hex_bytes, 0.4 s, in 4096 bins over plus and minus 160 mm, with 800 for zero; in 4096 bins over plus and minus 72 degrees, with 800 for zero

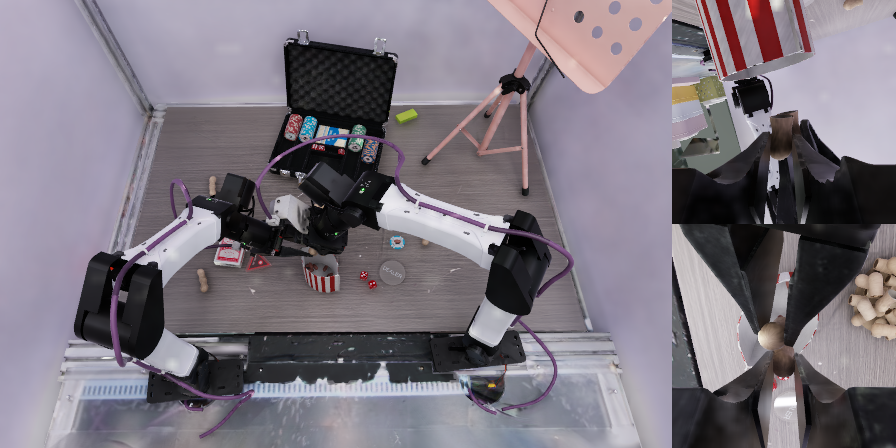R -34 793 371, -49 87 3, 6 -1 100, 16. L -66 803 371, 77 64 -4, 26 -25 93, 18. Camera 955, 0 88 47, 100 0 0

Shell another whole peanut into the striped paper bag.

84F8177807D38C084BD958008127ED7EE807927D65
